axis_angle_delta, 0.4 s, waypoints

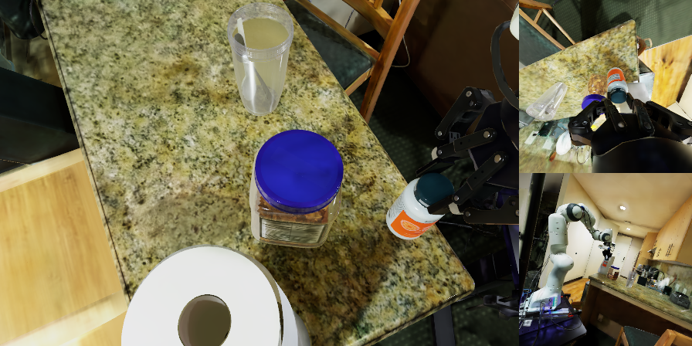R 538 105 237, 36 6 -93, -18 98 0, 38. Camera 710 292 626, 4 -44 -90, -100 -8 0

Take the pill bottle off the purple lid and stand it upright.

position: 1.5 2.0 -10.0; rotation: 0.14 -0.30 0.94 1.7; gripper: 0.0
